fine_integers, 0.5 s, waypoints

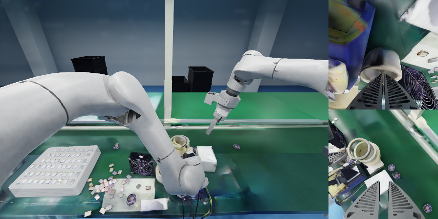R 470 -220 218, 15 22 -96, 82 -57 0, 23. L 362 28 54, 64 27 -72, -39 92 0, 2. Base. Camera -123 27 652, 89 0 -46, 0 -100 0
46983,-22035,21771,-26580,-13861,-3563,2340,36226,2836,5404,-4799,23310,1944,187,0,0,0

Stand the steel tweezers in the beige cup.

46960,-22052,21784,-26564,-13866,-3587,2336,36272,2731,5429,-4784,23309,1936,1530,-11,17,3
